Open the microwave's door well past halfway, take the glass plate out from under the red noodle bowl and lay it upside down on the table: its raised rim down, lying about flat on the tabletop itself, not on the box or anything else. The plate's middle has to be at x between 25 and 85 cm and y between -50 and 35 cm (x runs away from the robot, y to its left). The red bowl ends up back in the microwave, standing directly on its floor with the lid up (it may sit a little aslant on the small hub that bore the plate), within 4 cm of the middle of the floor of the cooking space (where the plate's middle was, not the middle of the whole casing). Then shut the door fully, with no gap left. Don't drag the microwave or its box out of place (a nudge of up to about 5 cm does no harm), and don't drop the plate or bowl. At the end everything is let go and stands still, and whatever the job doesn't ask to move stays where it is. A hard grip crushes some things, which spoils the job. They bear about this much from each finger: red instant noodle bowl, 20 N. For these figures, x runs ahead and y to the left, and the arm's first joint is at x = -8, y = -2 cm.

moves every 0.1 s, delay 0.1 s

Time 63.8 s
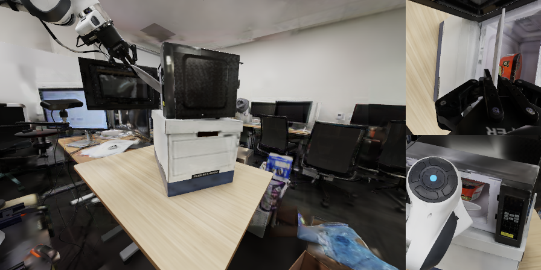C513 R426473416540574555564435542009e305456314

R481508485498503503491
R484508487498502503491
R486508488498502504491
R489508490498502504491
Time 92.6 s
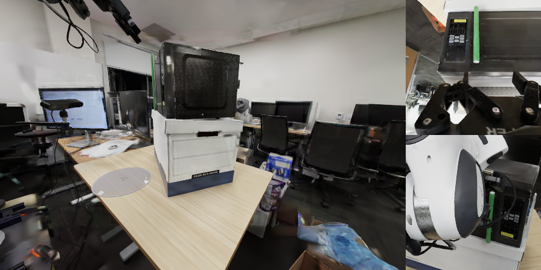C513 R443449392563573527460500592082e320444297

R485505496498499506500
R486506497498499506500
R486506497498499506500
R486506497498499505500
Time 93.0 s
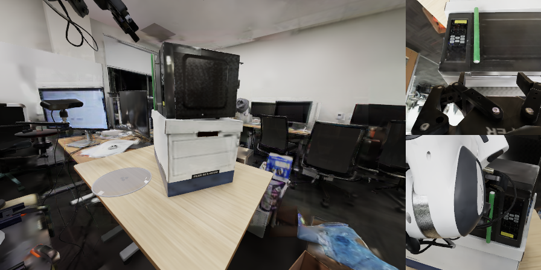C513 R443448392562574527460500592088e320444297

R488504497498500504500
R491504497498500503500
R494503497
R496502498
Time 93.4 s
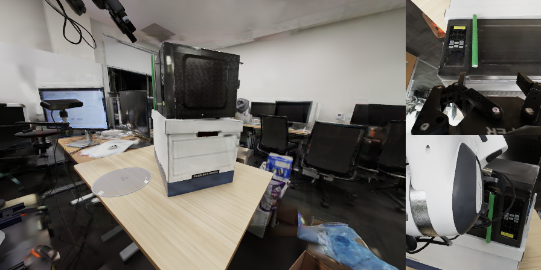C513 R440449392559576526459500591088e320444297

R498501499
hold
hold
hold
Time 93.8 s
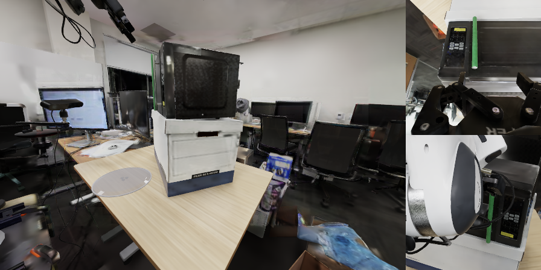C513 R439449391558577526459500591088e320444297

hold
R501501498
R502501498
R502501498
R502501498
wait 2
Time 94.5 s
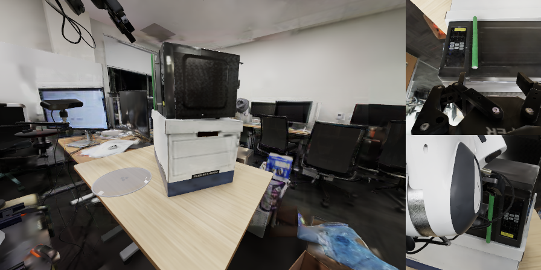C513 R439449391559577526460500591088e320444297

hold
hold
hold
hold
